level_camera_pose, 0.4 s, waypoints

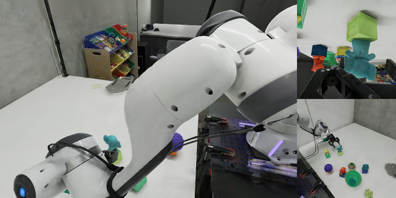R -166 526 447, 23 57 79, -96 2 26, 77. Camera 640, 0 54 84, 100 0 0
R458632362523557579404502526077

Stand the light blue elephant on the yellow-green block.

hold
